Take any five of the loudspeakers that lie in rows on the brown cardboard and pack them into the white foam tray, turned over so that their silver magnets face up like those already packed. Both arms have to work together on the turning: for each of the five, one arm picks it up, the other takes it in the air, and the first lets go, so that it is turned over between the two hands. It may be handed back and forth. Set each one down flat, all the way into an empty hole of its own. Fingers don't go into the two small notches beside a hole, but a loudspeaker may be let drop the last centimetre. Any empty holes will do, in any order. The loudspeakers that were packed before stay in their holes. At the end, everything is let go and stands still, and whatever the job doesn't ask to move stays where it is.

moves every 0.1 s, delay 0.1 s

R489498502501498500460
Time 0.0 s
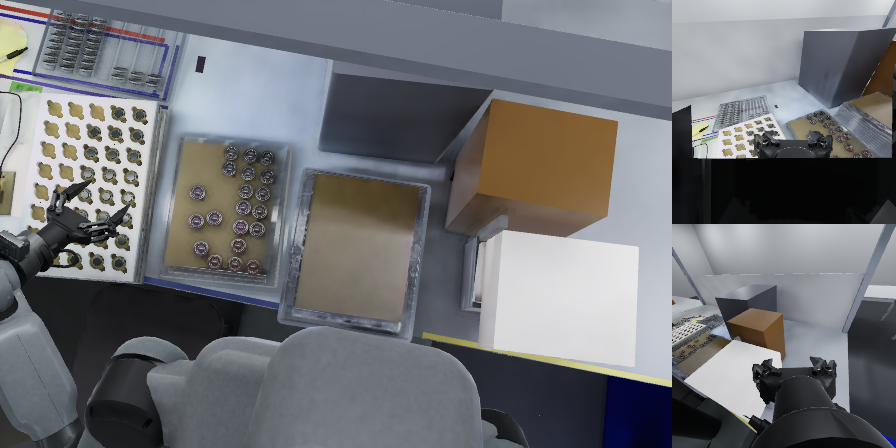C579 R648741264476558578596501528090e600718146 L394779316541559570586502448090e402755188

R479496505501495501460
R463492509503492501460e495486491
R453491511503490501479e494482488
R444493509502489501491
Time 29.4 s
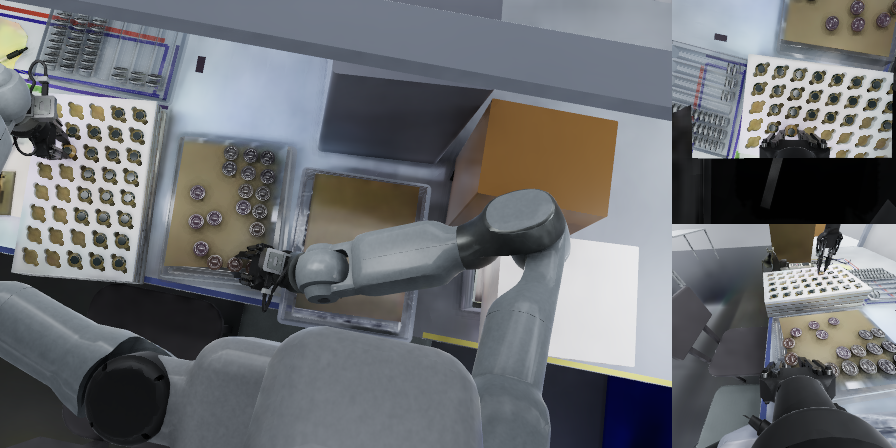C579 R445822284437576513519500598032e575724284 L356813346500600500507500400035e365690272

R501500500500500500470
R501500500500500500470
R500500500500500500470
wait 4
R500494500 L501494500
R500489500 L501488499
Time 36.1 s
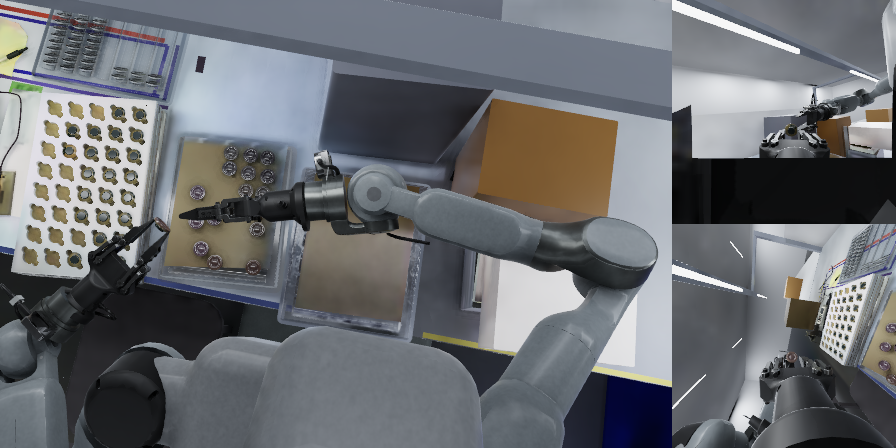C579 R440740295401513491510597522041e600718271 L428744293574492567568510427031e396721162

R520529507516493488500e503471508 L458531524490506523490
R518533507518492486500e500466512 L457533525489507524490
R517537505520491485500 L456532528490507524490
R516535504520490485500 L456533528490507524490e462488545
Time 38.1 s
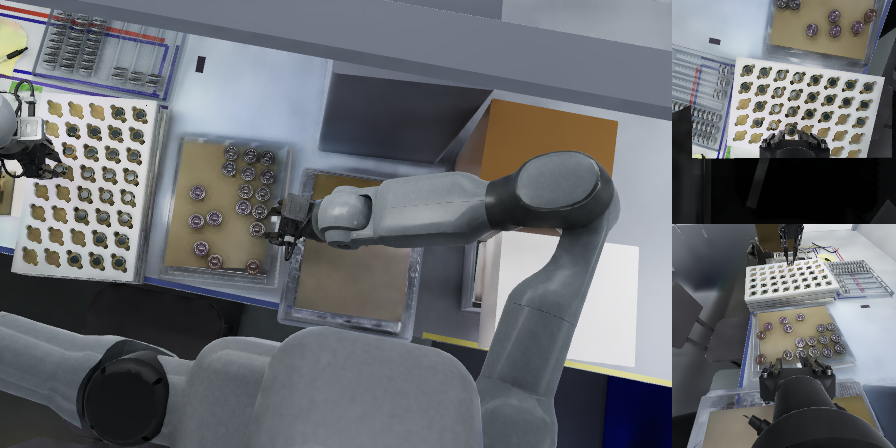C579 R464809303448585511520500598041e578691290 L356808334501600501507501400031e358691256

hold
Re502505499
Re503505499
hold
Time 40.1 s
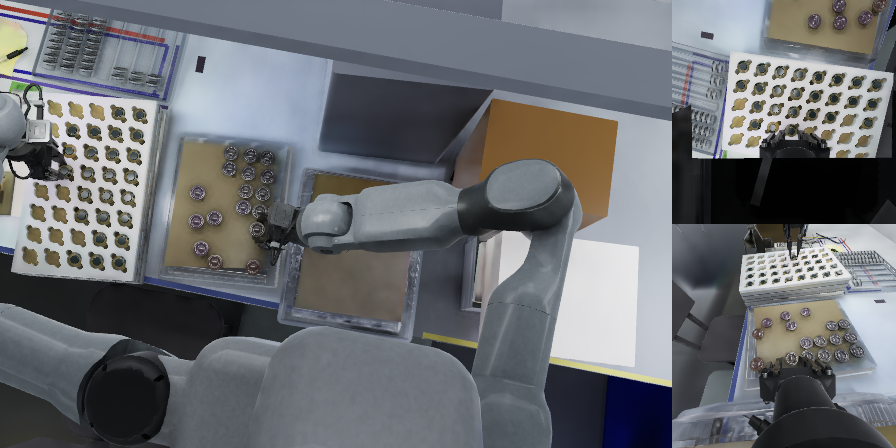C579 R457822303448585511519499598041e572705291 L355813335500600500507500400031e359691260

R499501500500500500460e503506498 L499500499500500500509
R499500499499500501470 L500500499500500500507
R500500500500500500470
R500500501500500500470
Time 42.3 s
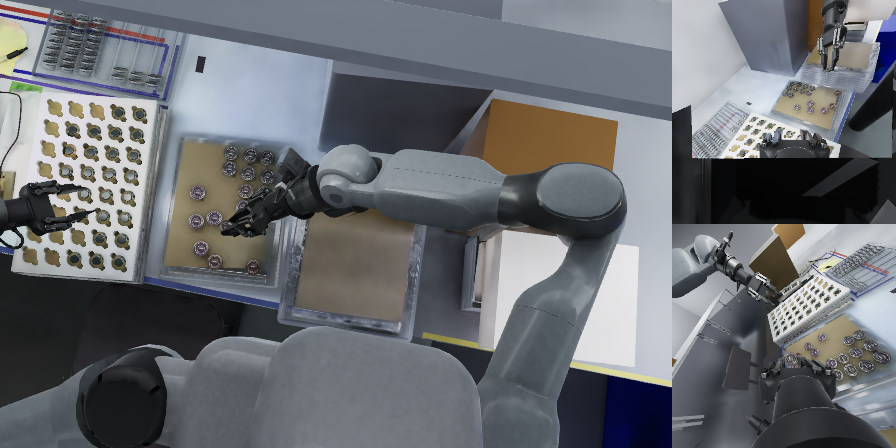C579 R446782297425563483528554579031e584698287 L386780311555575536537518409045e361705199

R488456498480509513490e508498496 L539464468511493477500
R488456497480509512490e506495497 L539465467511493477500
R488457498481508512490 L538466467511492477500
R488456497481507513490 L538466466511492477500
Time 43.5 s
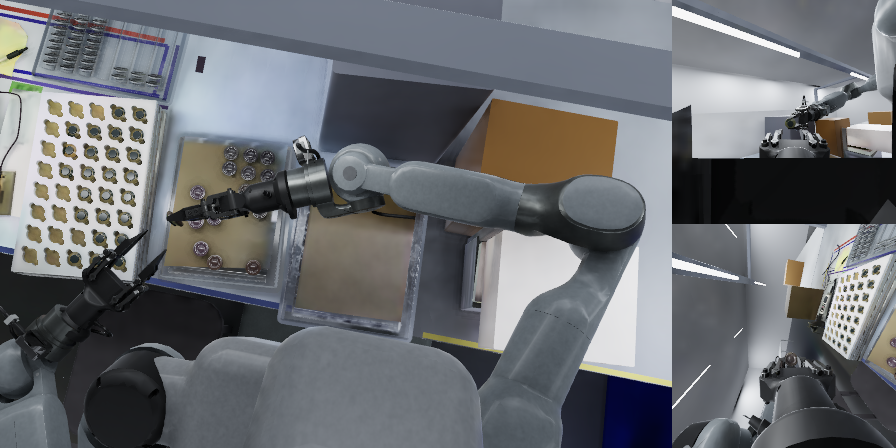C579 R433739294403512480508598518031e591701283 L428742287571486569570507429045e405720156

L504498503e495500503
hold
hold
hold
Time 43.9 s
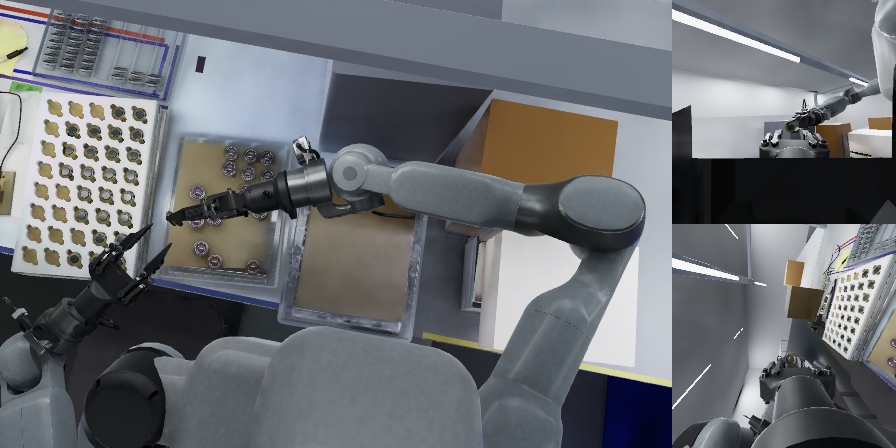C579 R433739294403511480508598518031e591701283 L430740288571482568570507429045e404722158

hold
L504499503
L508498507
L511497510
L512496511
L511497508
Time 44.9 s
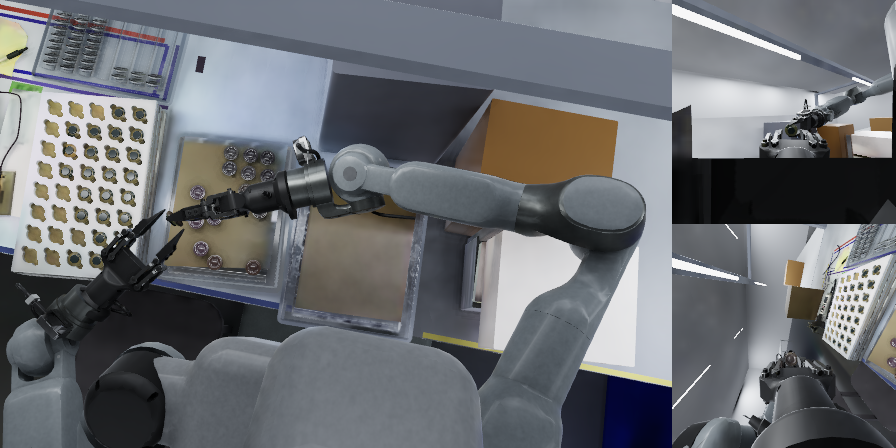C579 R433739293403512480508598518031e591701283 L435739294571482568570507429045e402724160

L501500500500500500460
L500500500500500500466
L500500500500500500470
L500500500500500500470
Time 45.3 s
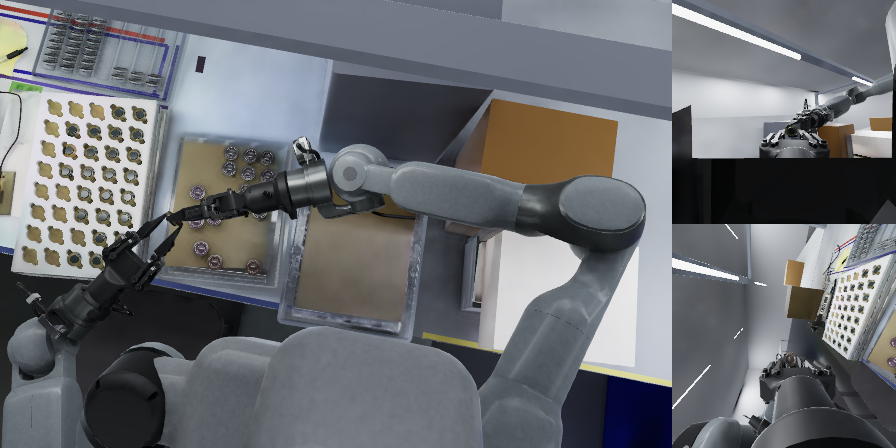C579 R433739293403512480508598518031e591701283 L435739294571482569570507429031e401723160

L500500500500500500470
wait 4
R500500500500500500514
R500500500500500500514
R500500500500500500512
R500500500
hold
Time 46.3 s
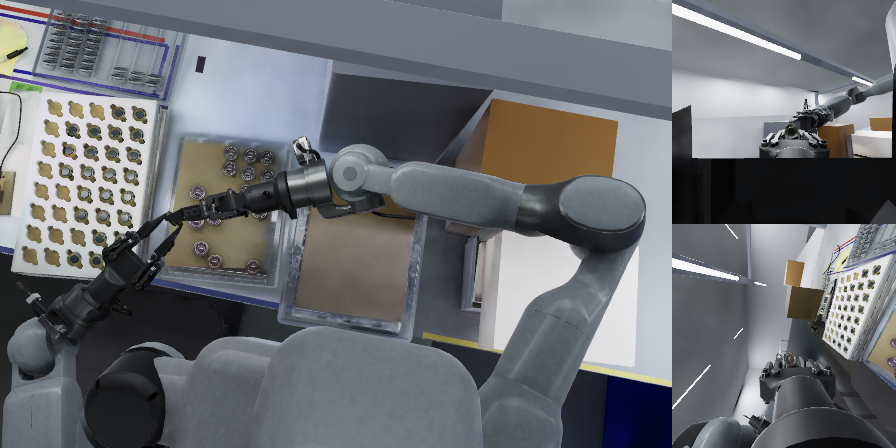C579 R433739293403512480508598518043e591701283 L435739294571482569570507429031e401723160

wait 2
R506500502 L495502496
R512499505 L490504493500500501490
R519503506503499499500 L479511495498501506490
R522507506506499497500 L472516498496502509490
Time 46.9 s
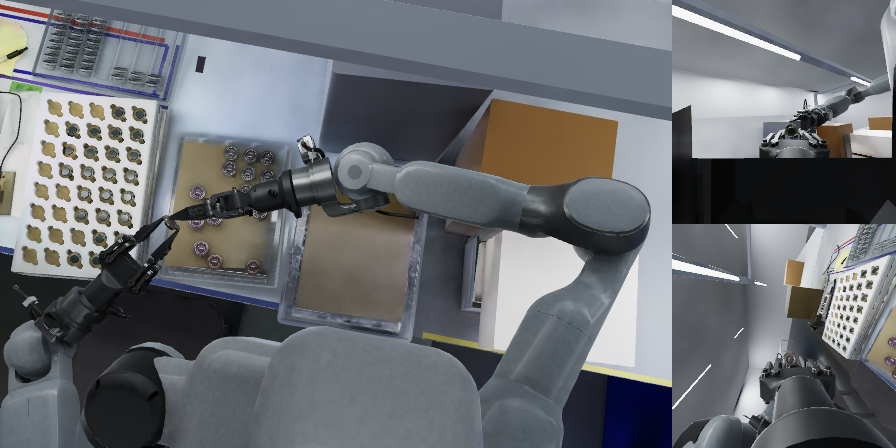C579 R436739294403512479508598519043e592700282 L433740292572484568570508429031e400722160

R523518503511497493500 L464523506493504515490
R522524498515495491500e506476498 L460529512491505519490
R520531493519494489500e502472501 L457531518490506523490
R519537490522493487500 L456533520489506524490
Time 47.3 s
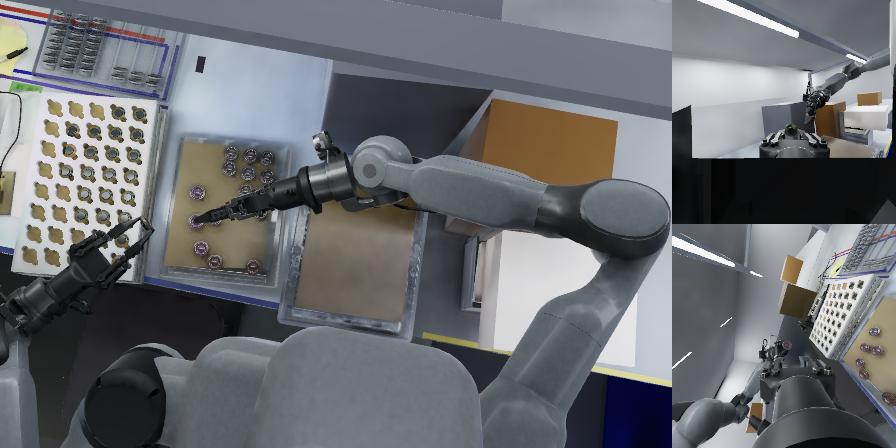C579 R445747294406525478516592536043e596695280 L420750295577507563562514423031e388717166

R518539488523492487500 L455533521489506524490e462487536
R517539488523492487500 L455533521489506524490e465487538
R517539487522492487500e496480502 L454532522490506524490
R517538486522492487500e495481503 L455531522490507524490
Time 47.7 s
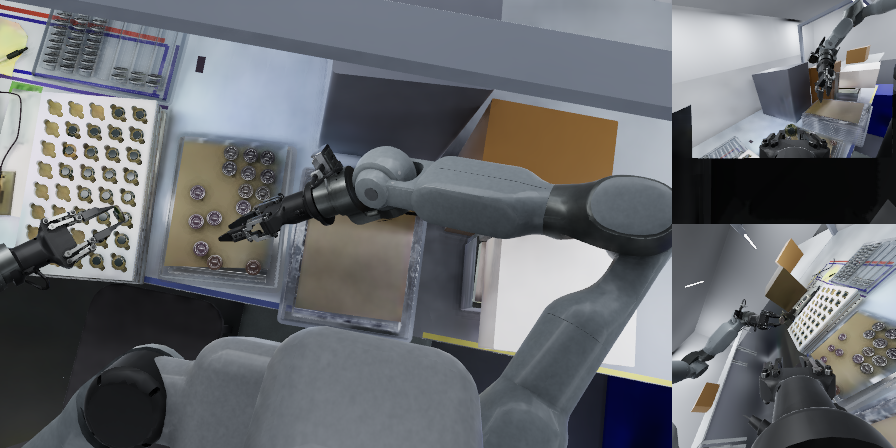C579 R452764291414548481525571566043e596687281 L402764303574544552548520415031e372711181

R517539485522492486500 L455533520489506524490
R517539484522492486500 L455532521489506524490
R516539484522491487500 L456532521489506524490
R516539483522491487500 L456532521489506523490
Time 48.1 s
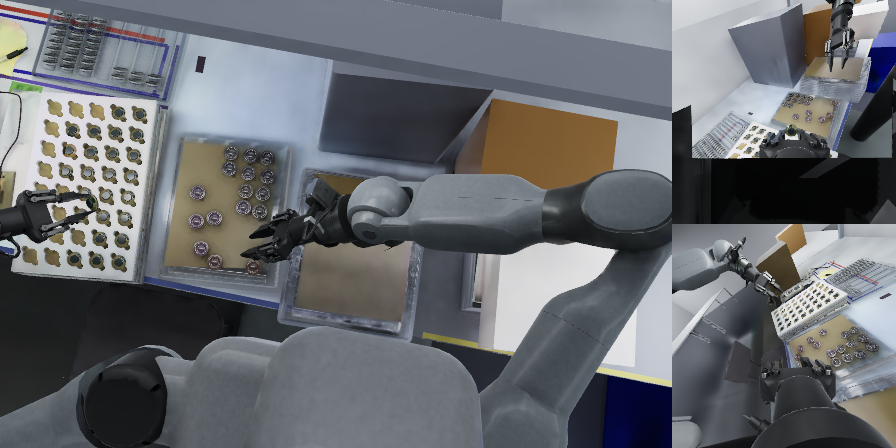C579 R459780287427568493528539588043e593682282 L384778310557574536533519408031e361703199

R514541484520492487500 L456532521489507523490
R512542483518492488500 L455533520489507524490
R505544486514493491500e481527513 L459534518489506523490
R500545486509495494500e483538510 L461535517490505522490
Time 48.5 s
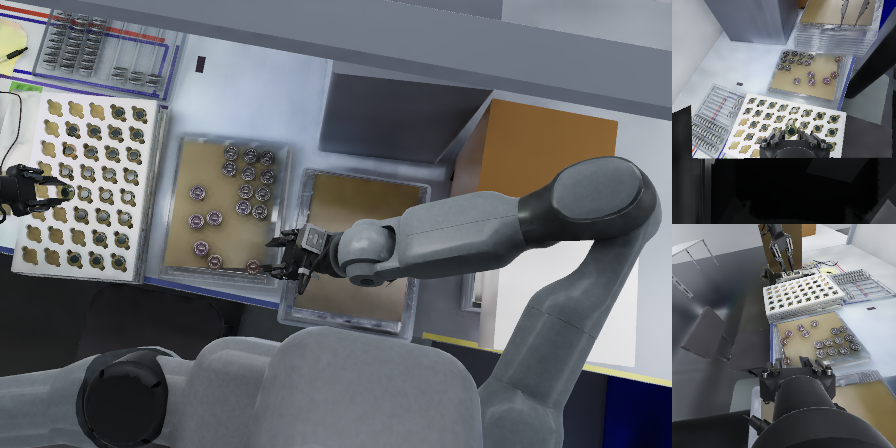C579 R465796284439579509523506597043e585683286 L367791318531593517517512402031e355697221

R496540491504498497500 L469534512491505520490
R494533494 L477533508491505518490
R495518498e498523499 L487528503493504513490
R499508499e506517496 L494522501496503509490
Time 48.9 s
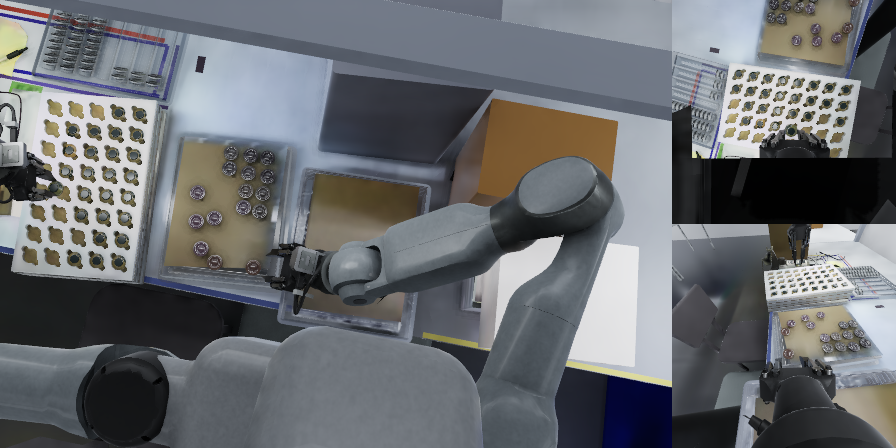C579 R464810282442581512519499598043e580695289 L356804323506600504508503400031e354693239

R499501500 L496513498498501505490
L499505499
hold
hold
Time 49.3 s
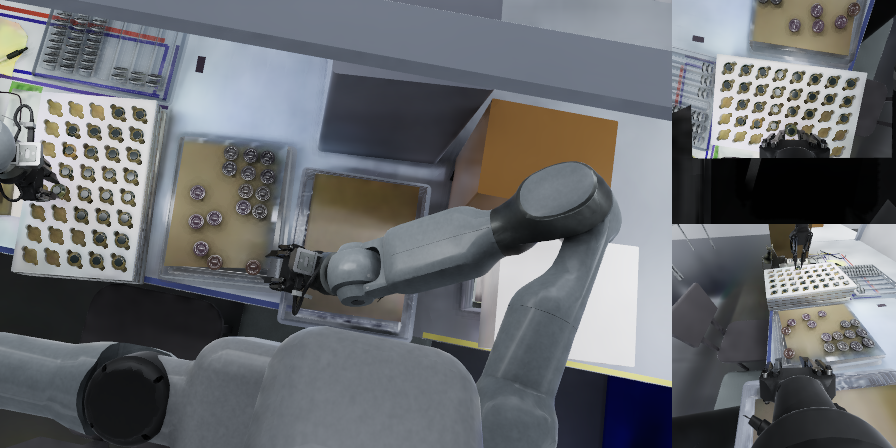C579 R463811282442581512520500598043e581699288 L355809323500600501506501400031e355692245

hold
R496506500 L499503501
R492511500 L499505501
R488516500 L499507500
R486518500500499499500e492527499 L499508500
R487517500e495529496 L499508500
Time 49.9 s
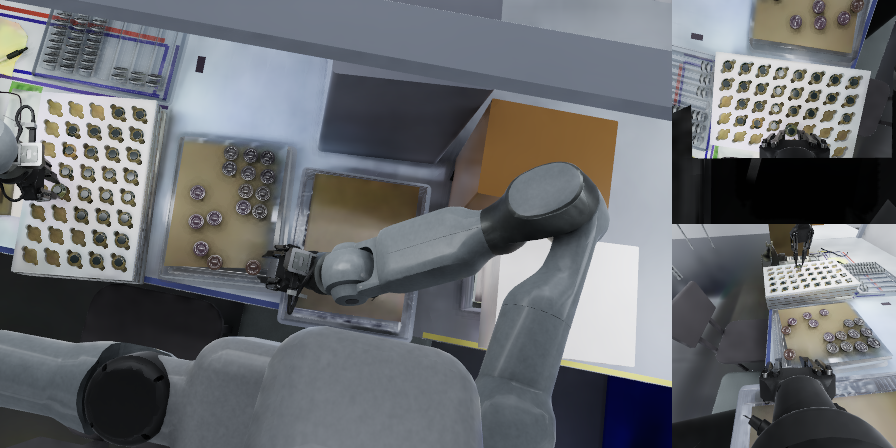C579 R460816282443581512519499598043e579703289 L354811324500600501506501400031e355692246

R486514500 L499507500
R490511500 L500505500
R492508500 L500504499
R494505500e502515495 L501502500
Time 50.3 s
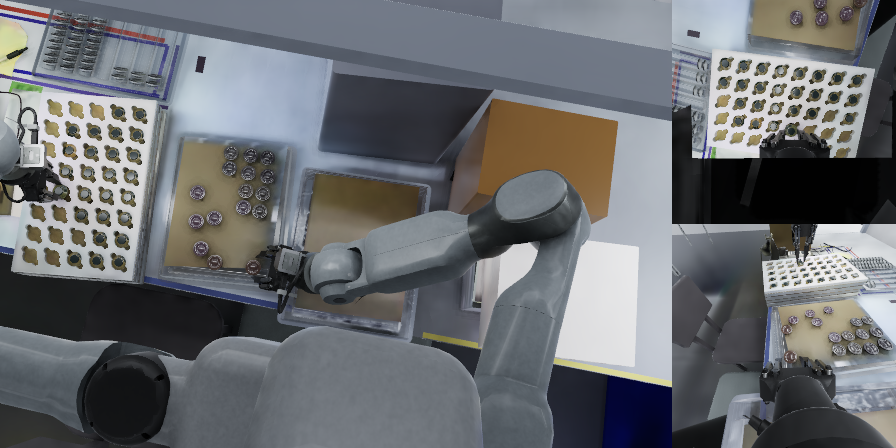C579 R457821283443582512519499598043e576711288 L354813324500600501506501400031e355692248

R496504500e505515494 L500502500
R498502499499501501460 L501501500500500499514
R500501499500500501460 L500501500500499499509
R500500500500500500468 L500500500500499500507
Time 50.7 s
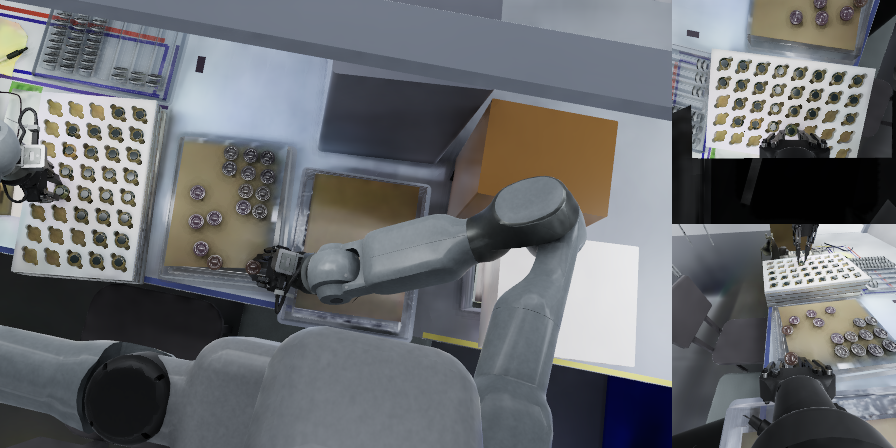C579 R455822282443581511519499598032e577714287 L354813324500600501506501400035e356692248

R500500500500500500470
R500500500500500500470
R500500500500500500470
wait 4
R500494500 L501494499
R500489500 L501488499
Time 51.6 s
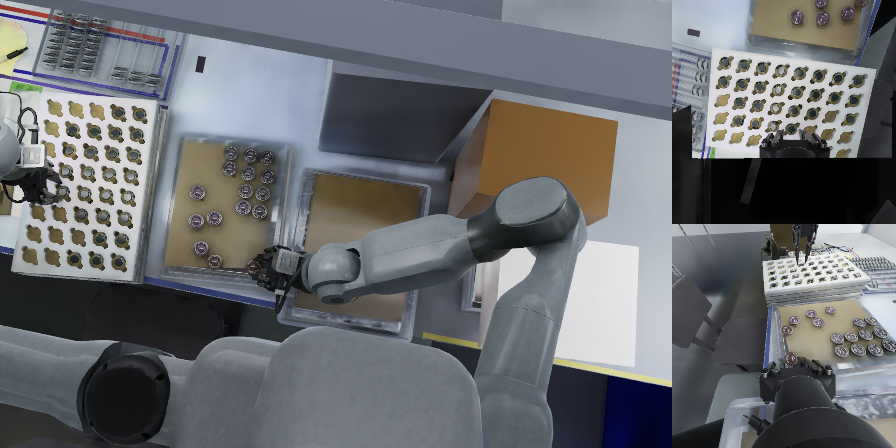C579 R455822282443581511519500598032e577714287 L354813323500600501507501400039e355692247

R498479501498501501490 L507478497503499495507
R497472502496502503490 L514472494505497491507
R494464505492503506490 L522468486507495486505
R494460506489504507490 L532466483509494482500
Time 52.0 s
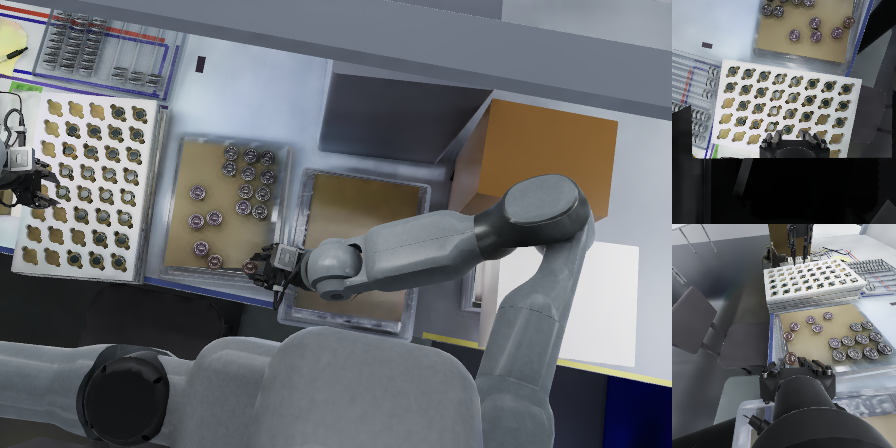C579 R454814282441580508520506598032e580711287 L358805320508600505510504401045e354693236

R491455511486507510490 L536465478510493479500
R489453511483508512490 L539464477511492477500
R489454512481509513490 L540463476512492476500
R489454514481509513490 L540464476512492477500
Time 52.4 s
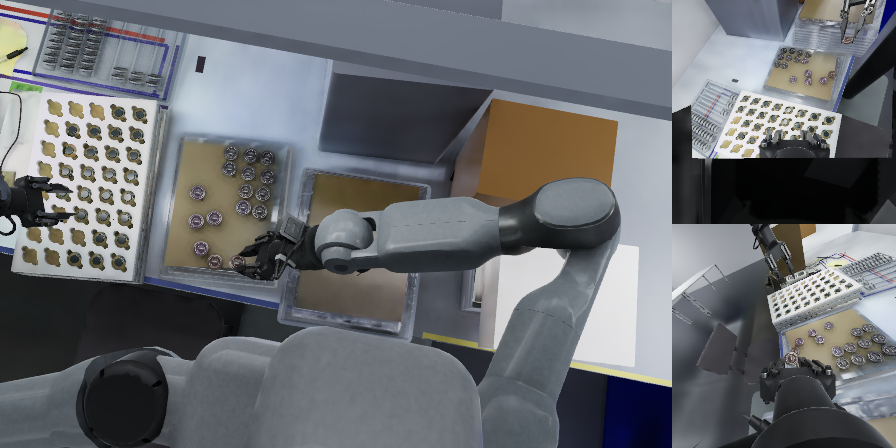C579 R450797283430571495526531591032e587707284 L373791312537591521524513404045e356698212

R489455514481509513490e512494494 L539464475512492477500
R489455513480509512490e509494495 L539464475512492477500
R489455513480508512490 L538465475511492477500
R488454512481508513490 L539465475511493477500
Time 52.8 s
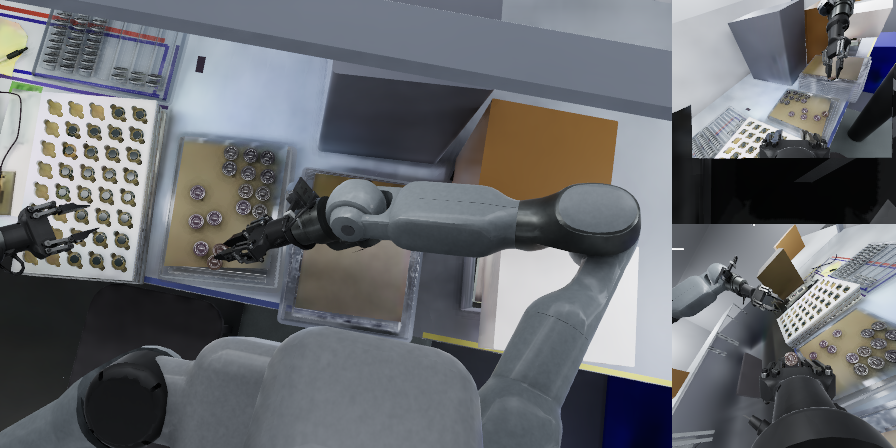C579 R444778286418555485527561574032e592706282 L389776302560569541541518411045e367705187

R488455511481509513490 L539465474511492477500
R488456509480508513490e504501497 L538465473511492477500
R489456509480508513490e502500498 L539465474511492477500
R489457510480508512490 L539466474511492477500
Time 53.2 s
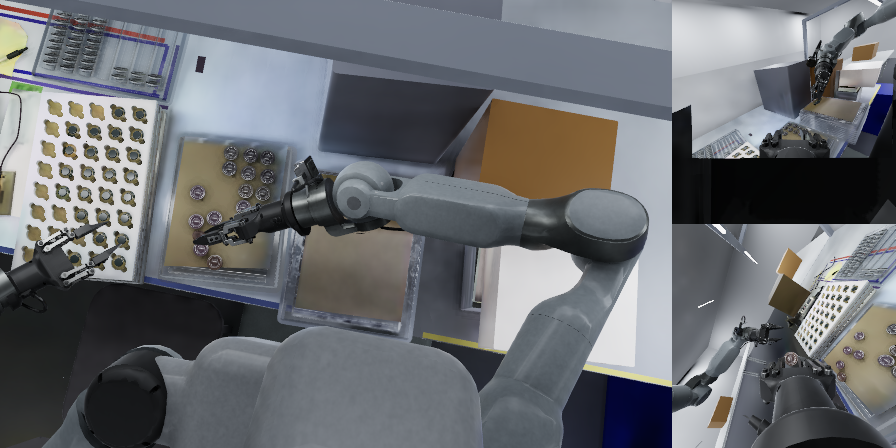C579 R439759289408534482521584549032e594707280 L405761292572538558557516419045e383712168

R489458508482507512490 L539467479511493477500
R490462507483506511490 L539467484512494477500
R492471506487505508490 L537471494512496480500e524505487
R494477504490504506490 L533475502511498483500e512506495
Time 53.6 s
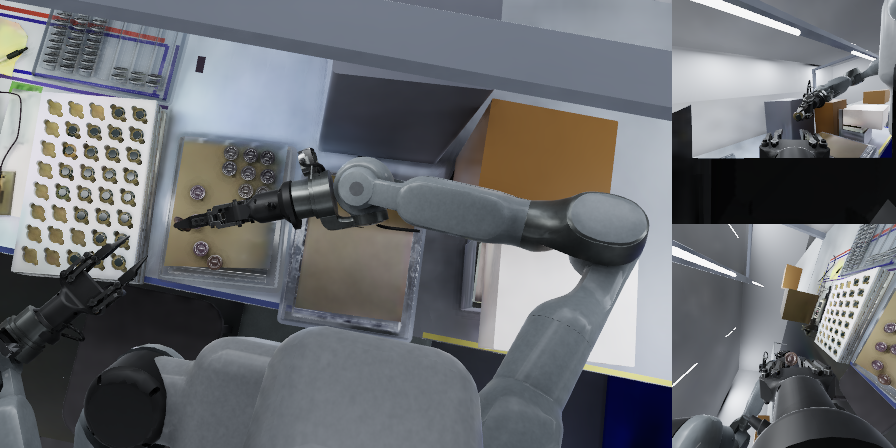C579 R435743293402515485511596524032e594710279 L420747285572503569568510428045e401717157

R497488501495502504490 L526482509509500487500
R499496499 L519487513508500491500
Re500496501 L510493509504500495500
Re500495501 L503497503e497500502
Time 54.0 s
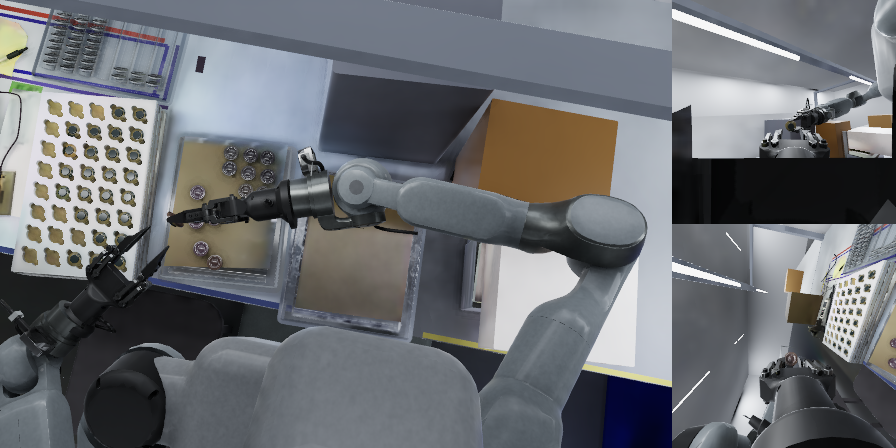C579 R433739293401510486508598518032e594711278 L429741288571484569570507429045e404721157

Le496497500
hold
hold
hold
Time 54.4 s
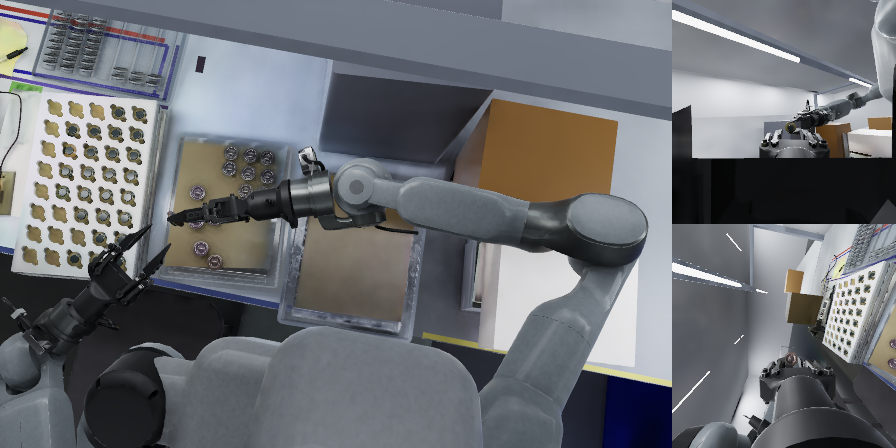C579 R434739293401510487508598518032e594710279 L430740288571482568570507429045e403722158

L504500504
L509499508
L513497510
L513497511
L511497509
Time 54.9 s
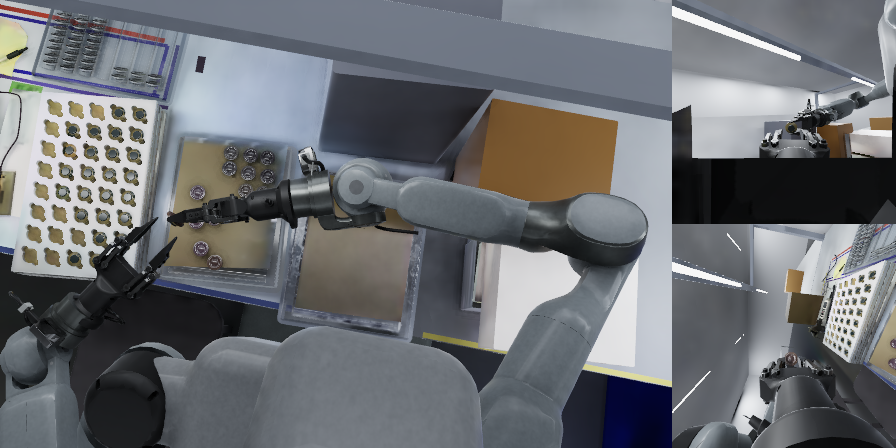C579 R434739293401510487507598518031e594710279 L432740292570483569571506429045e403723159

L510497507
L507498504
L504499503e494498502
L502500502500500500460e494497502
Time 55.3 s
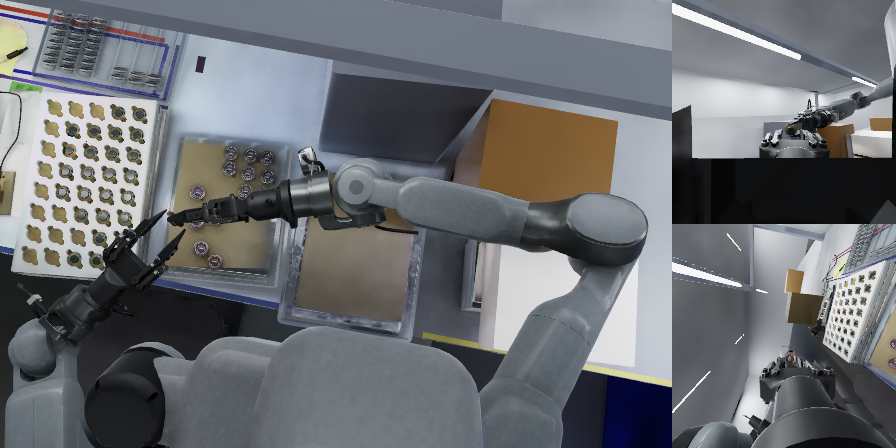C579 R434739293401510487507598518031e594710279 L436739294570482569570506429045e402724160

L501500500500500501460
L500500499500500500466
L500500499500500500470
L500500500500500500470
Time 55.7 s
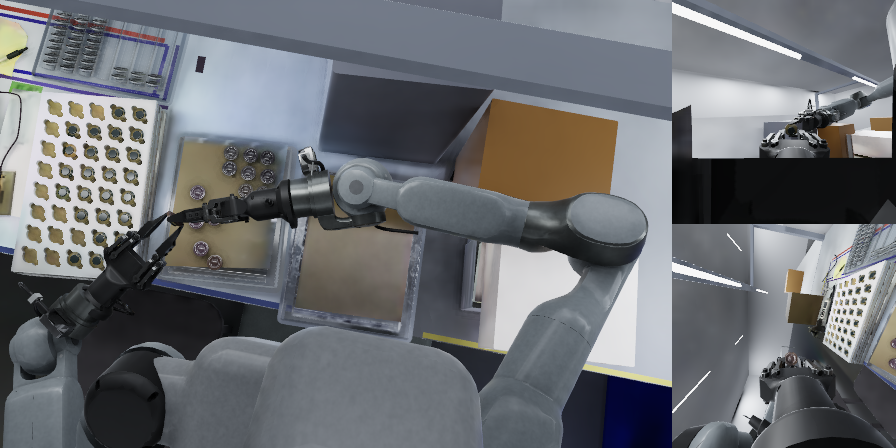C579 R434739293401510487507598518031e594710279 L436739294570482569571507429031e401724160

L500500500500500500470
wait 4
R500500500500500500514
R500500500500500500514
R500500500500500500512
hold
hold
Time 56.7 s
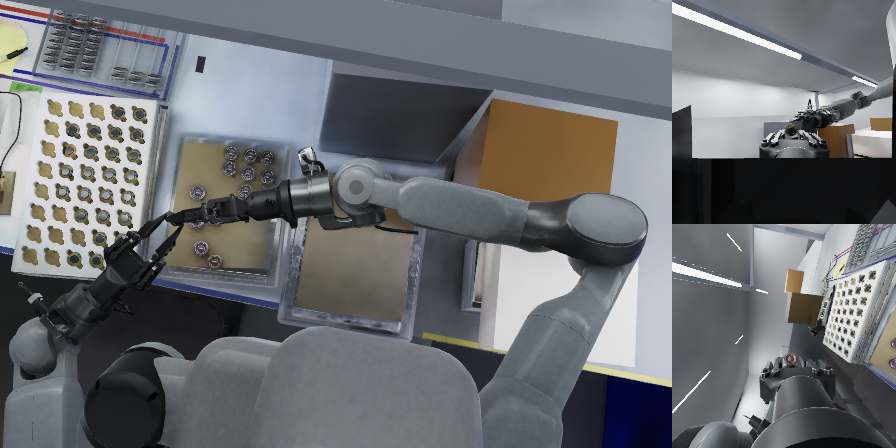C579 R434739293401510487507598518043e595710279 L436739294570482569571507429031e401723160

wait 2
R506499502 L495502496500501501490
R512498504 L490504492
R522497508500501500526 L479510494498501505490
R528496510500501500526 L473516496496502509490
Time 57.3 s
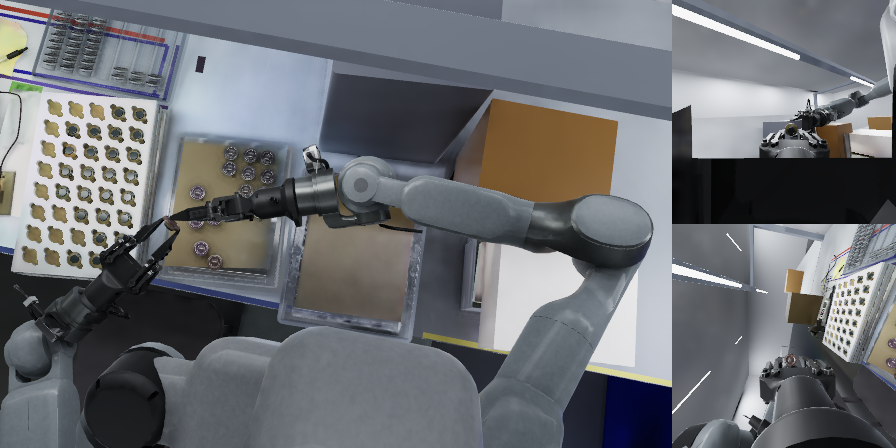C579 R436739294401510486507598517047e597709277 L433740292572484568569507428031e399722160

R532496511500501499519 L464523503493503515490
R532496510500500499506 L459528508491505519490
R527497508 L456531512490506523490
R522499508e512484492 L455533514489506524490e463486528
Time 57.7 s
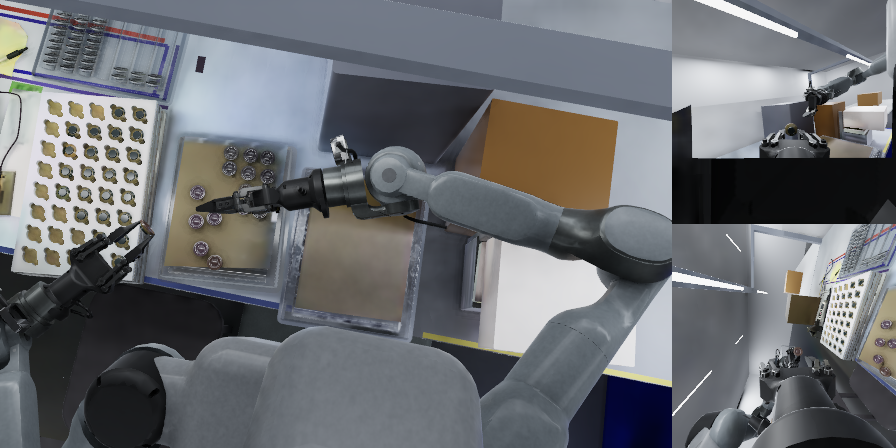C579 R448737297402510486508598517069e603706273 L420750293577507564562514423031e389717165

R513500505e506484498 L454533515489506524490e464485531
R506501503 L454532515490506524490
L454532515489507524490
L455532515489507524490
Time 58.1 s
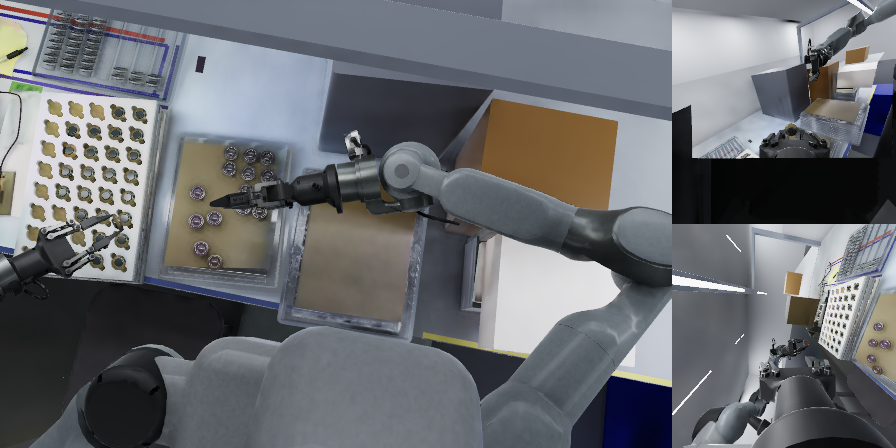C579 R452737299402511486508598517070e606701271 L402764298574543552548520415031e374710177

L454532516490506524490
Re498489503 L455532515489506524490
Re498487504 L455532515489506524490
L456531515490507524490
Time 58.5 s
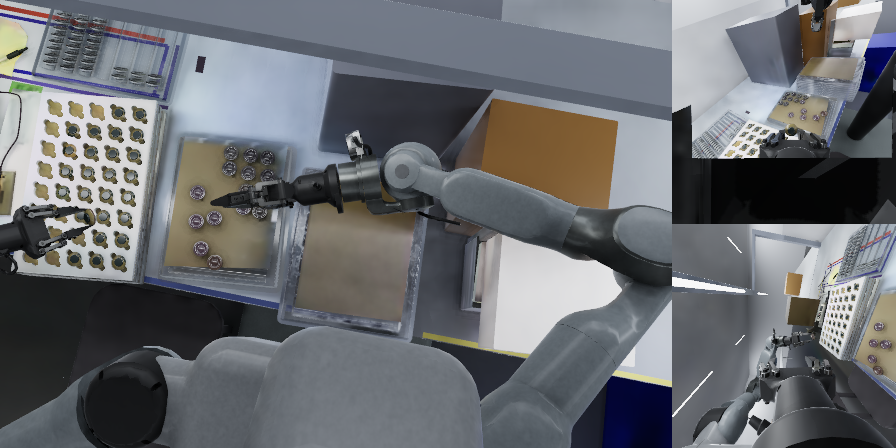C579 R452737299401510486508598517070e606700272 L384778303557574536533519407031e363703193

L455531514489506523490
L456531516489506523490
L458532515490507523490
Re498489504 L461534512490507523490
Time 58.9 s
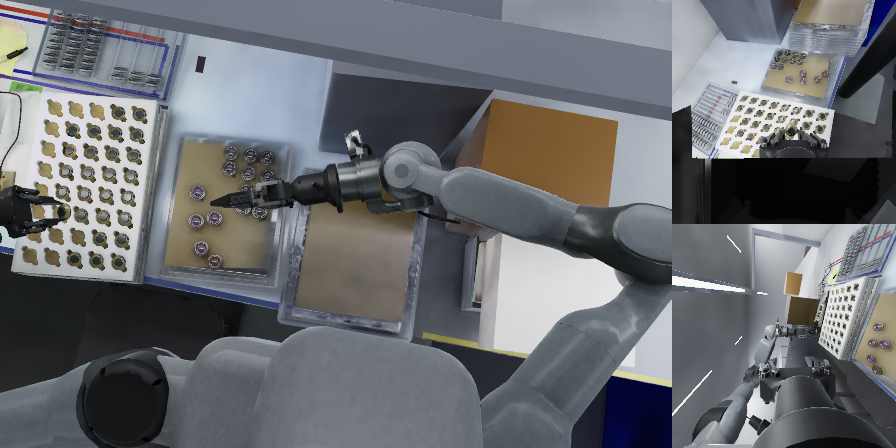C579 R452737299402511486508598517070e605699272 L365791309531593518518512402031e356697211

Re497488504 L470534508490505520490
L479533506492504517490
L488527503494504513490
L495522500495503509490
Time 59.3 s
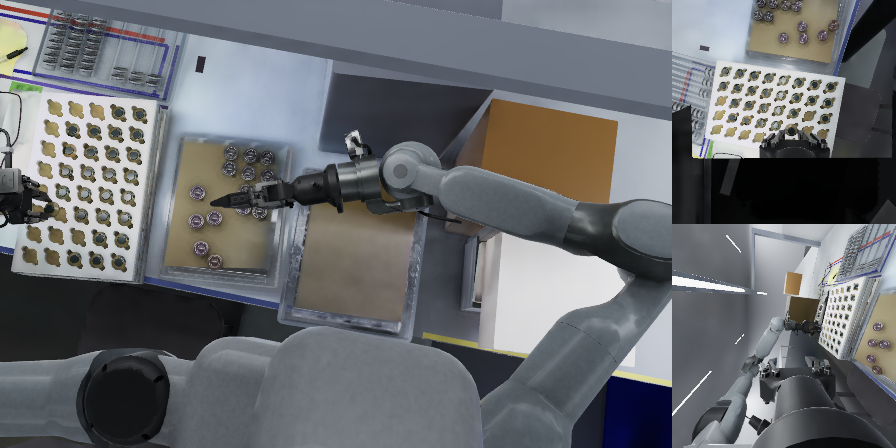C579 R452737299402511486508598517070e605696273 L354804312506600504509503400031e354693228

L499512500498501504490
L499505500
hold
hold
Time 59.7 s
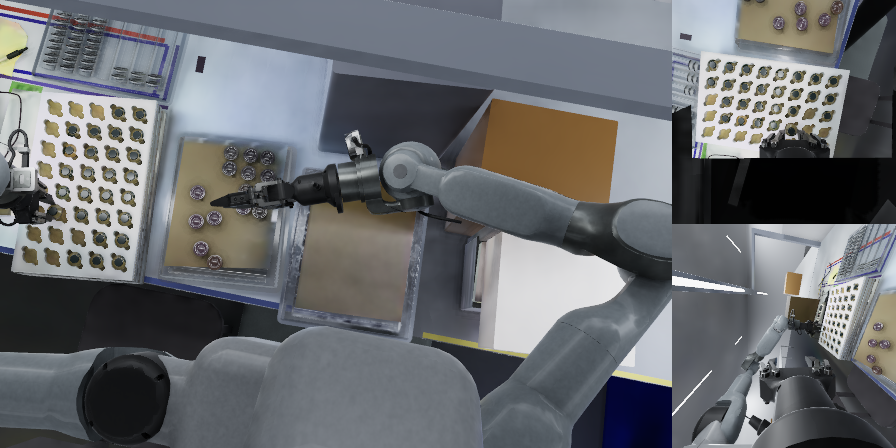C579 R452737299402511486508598517070e605696273 L353809312500600501507501400031e354692233

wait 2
L500502500
L500505500
L500507500
L500508501
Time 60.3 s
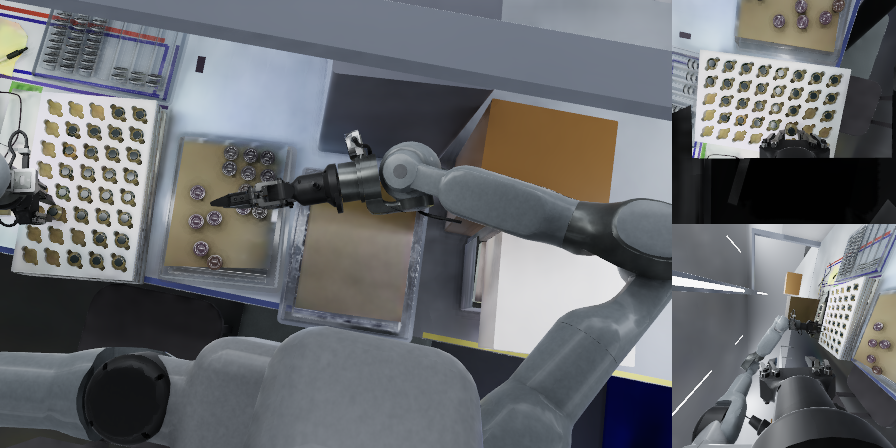C579 R452737299402511486508598517070e605696273 L353810312500600501507501400031e354692234

L500507501
L500506500
L500505500
L501504500
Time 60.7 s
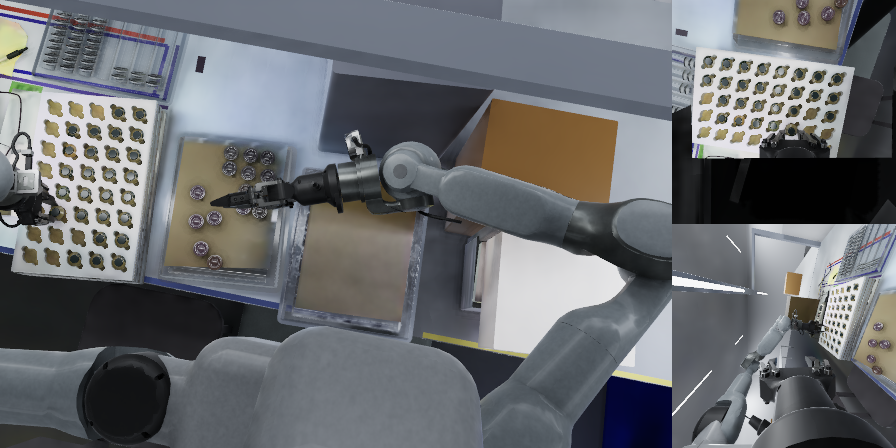C579 R452737299402511486508598517070e605696273 L353813312500600501507501400031e354692236

L501502500
L500502500
L500501501500500500514
L501500500500500500509
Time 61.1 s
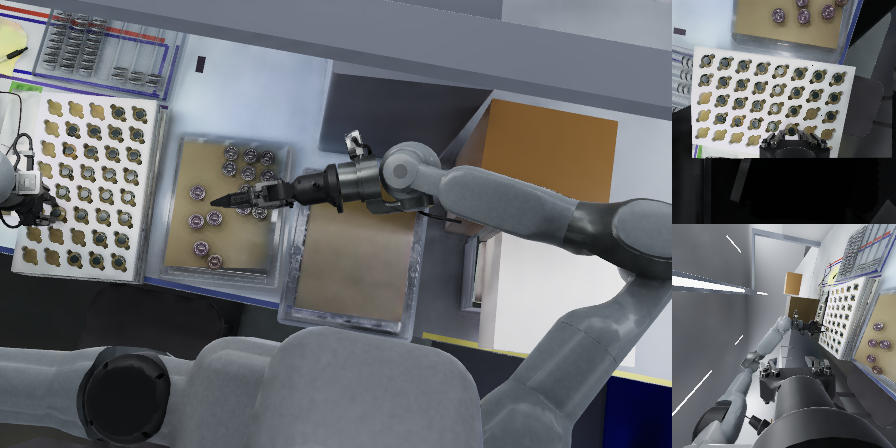C579 R452737299402511486508598517070e605696273 L353814312500600501507501400032e354692236

L501500501500500500507
hold
hold
hold
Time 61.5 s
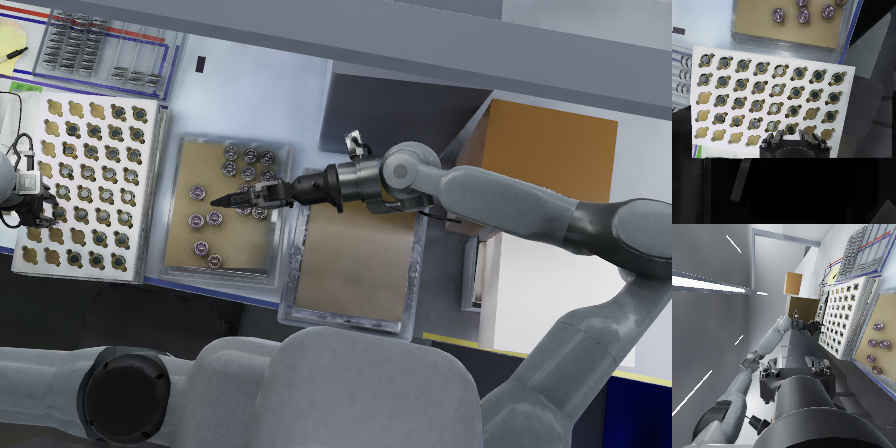C579 R452737299402511486508598517070e605696273 L353814312500600501507501400039e354692236

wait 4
L500493500
L500487500
L500475500500500500531
L499467499500500500531
L500462502501500500522
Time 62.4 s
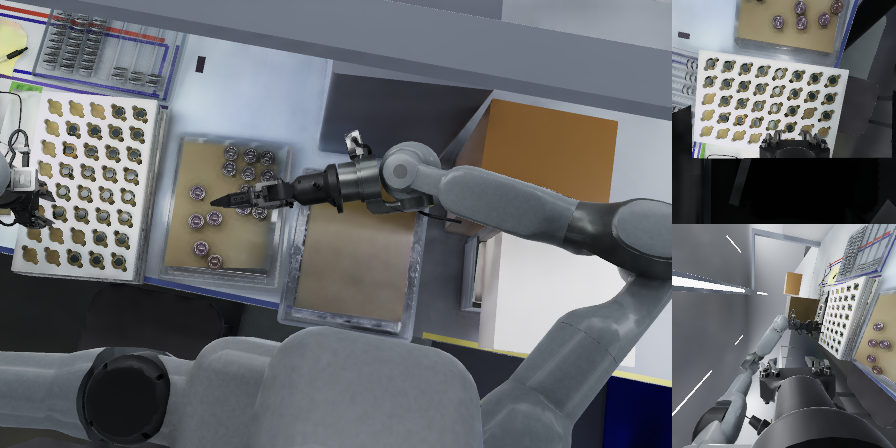C579 R452737299402511486508598517070e605696273 L353807311500600500507500400056e354693233

L500461502501500500506
L500467501
L500474501
L500487499
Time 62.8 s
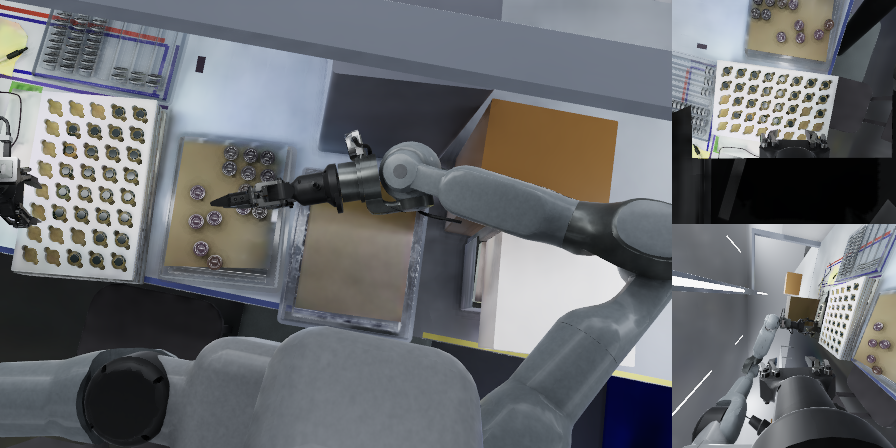C579 R452737299402511486508598517070e605696273 L353793312500600501507501400070e354694227

L499495500
L498500498
L498500498
L498500498
L498500498
L499500498
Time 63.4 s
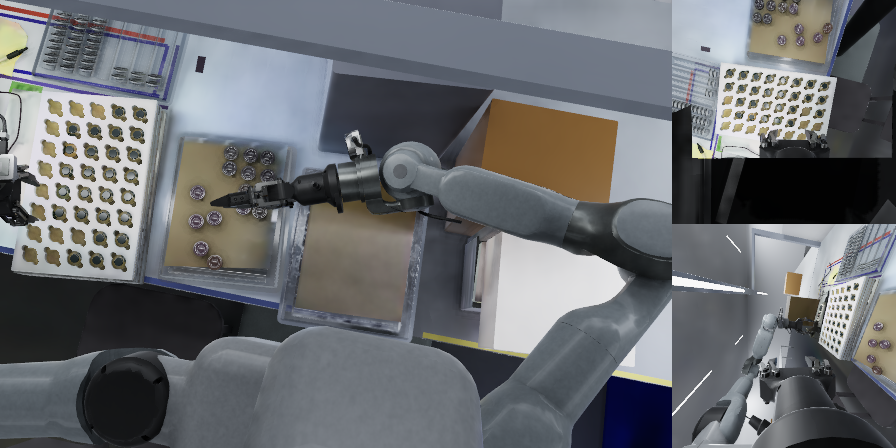C579 R452737299402511486508598517070e605696273 L354791312500600501507501400070e354694226

hold
hold
hold
hold
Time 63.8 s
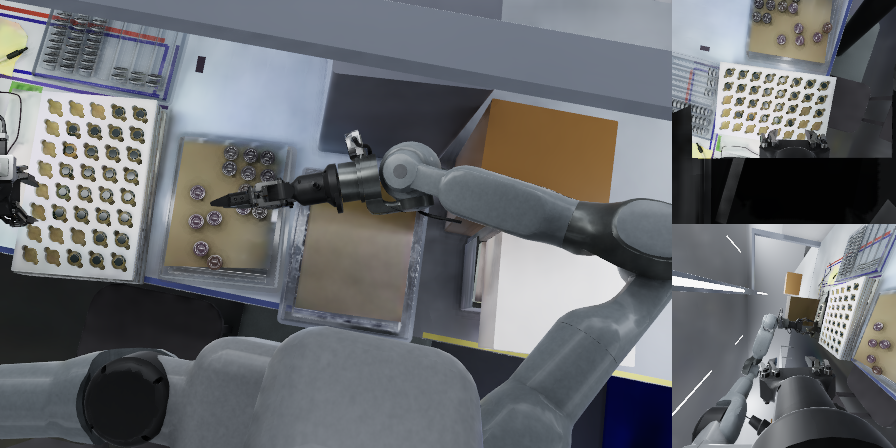C579 R452737299402511486508598517070e605696273 L353791312500600501507501400070e354694226

hold
hold
hold
hold
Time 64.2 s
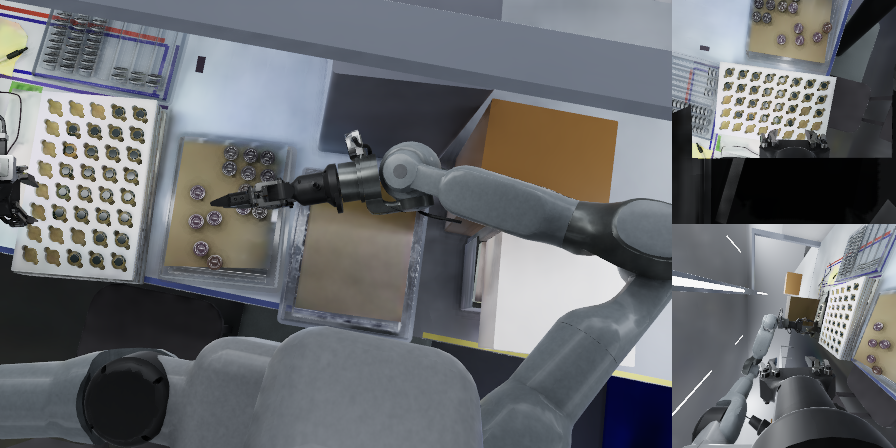C579 R452737299402511486508598517070e605696273 L353791312500600501507501400070e354694226

hold
hold
hold
hold
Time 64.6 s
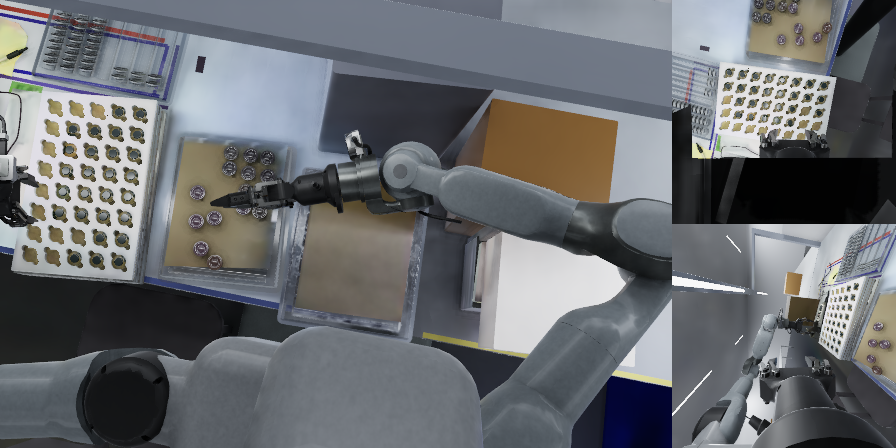C579 R452737299402511486508598517070e605696273 L353791312500600501507501400070e354694226

done
